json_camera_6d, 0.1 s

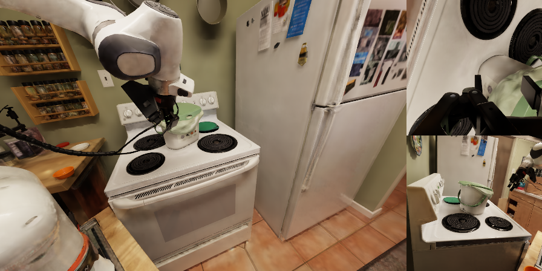R -154 -48 527, -22 58 78, -65 -69 33, 52. Camera 394, -9 -90 -42
{"arm": {"position": [-0.154, -0.048, 0.527], "rotation": [-0.729, 0.433, -0.529, -0.647, -0.689, 0.326], "gripper": 0.052}}

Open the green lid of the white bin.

{"arm": {"position": [-0.127, -0.050, 0.569], "rotation": [-0.786, 0.393, -0.478, -0.472, -0.880, 0.053], "gripper": 0.024}}
